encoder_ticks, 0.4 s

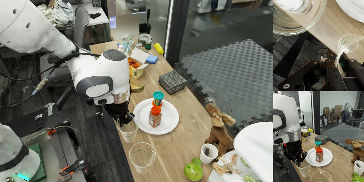R joints 9 -2 -17 -152 -3 149 143, 417 -55 80, -1 0 -100, 52 -85 -1, 13. Camera 251 -506 742, 34 62 -70, 88 -48 0
2148,2020,1857,321,2011,3739,3673,13

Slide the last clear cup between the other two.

2147,2018,1859,326,2007,3738,3685,13
